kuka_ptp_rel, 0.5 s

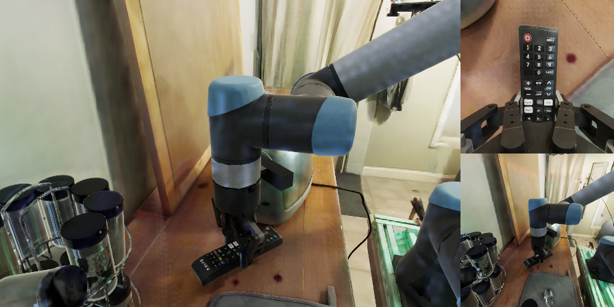R joints -180 -97 130 -123 -90 130, 378 133 53, 0 0 -100, -77 64 0, 37. Camera 267 509 437, 27 -86 -44, -96 -29 -3

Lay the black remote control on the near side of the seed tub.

PTP_REL {A1 -1.95, A2 -0.36, A3 -16.93, A4 17.42, A5 0.00, A6 -0.96}
GRIP(0.1)
